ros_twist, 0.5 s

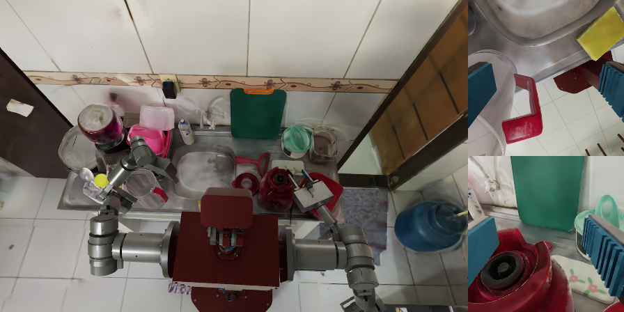R 387 -282 363, 88 44 -20, 43 -90 -7, 62. L 352 297 369, -2 -16 -99, -41 -90 15, 74. Camera -125 -25 1508, 46 2 -89, 4 -100 -1

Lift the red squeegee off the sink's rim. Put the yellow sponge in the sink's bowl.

right_twist: {linear: {x: 0.182, y: 0.184, z: -0.071}, angular: {x: -0.49, y: 0.71, z: 0.33}}
right_gripper: {position: 0.035}
left_twist: {linear: {x: -0.044, y: -0.156, z: -0.138}, angular: {x: -0.20, y: -0.17, z: -0.77}}
left_gripper: {position: 0.074}
